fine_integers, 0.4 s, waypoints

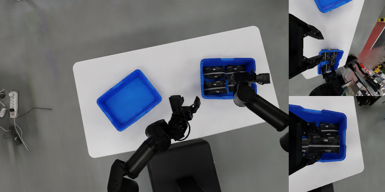R 498 -337 78, -7 -27 -96, -98 18 3, 65. L 471 -38 177, 48 -52 -71, -17 -85 51, 71. Camera 459 209 1233, 7 -1 -100, -21 -98 0
49775,-33716,7793,18595,-22265,2329,6490,47115,-3839,17671,24797,-369,7085,7059

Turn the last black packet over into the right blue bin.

49473,-34611,3625,18504,-22271,2170,4772,47132,-4750,17143,24785,-344,7061,6956
